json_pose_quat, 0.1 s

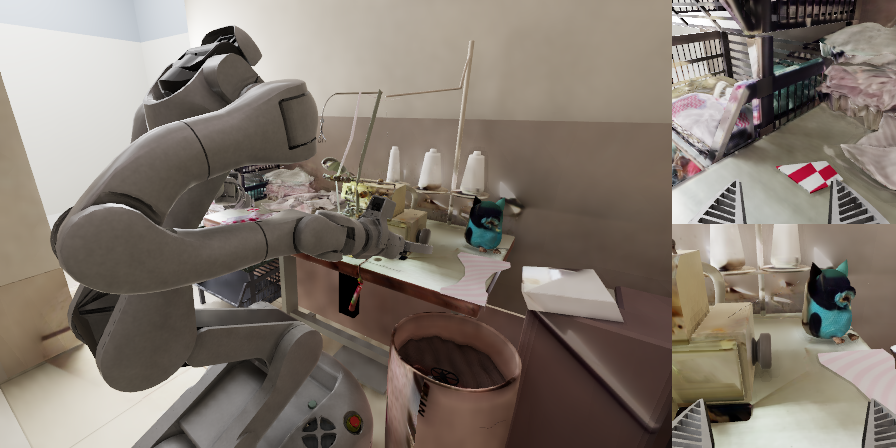R 340 -257 101, 93 1 -37, 1 -100 0, 119. L 368 526 47, 62 67 -41, 73 -68 -1, 67. Camera -385 -627 443, 72 61 -34, 65 -76 0
{"right": {"position": [0.340, -0.257, 0.101], "rotation": [0.004, -0.826, -0.004, -0.563], "gripper": 0.119}, "left": {"position": [0.368, 0.526, 0.047], "rotation": [0.219, -0.771, -0.336, -0.495], "gripper": 0.067}}

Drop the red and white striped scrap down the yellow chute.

{"left": {"position": [0.387, 0.532, 0.043], "rotation": [0.251, -0.748, -0.395, -0.471], "gripper": 0.061}}
